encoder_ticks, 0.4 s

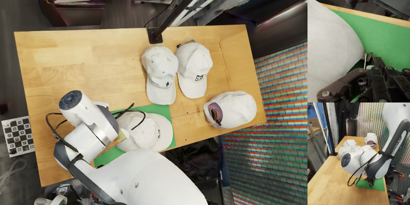R joints 8 24 22 -130 -27 116 13, 351 134 21, -32 -50 -80, -65 73 -20, 0. Camera 383 292 886, 19 -35 -92, 15 -91 38
2134,2321,2302,567,1737,3363,2191,0

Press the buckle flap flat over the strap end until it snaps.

2125,2316,2302,560,1743,3364,2193,0
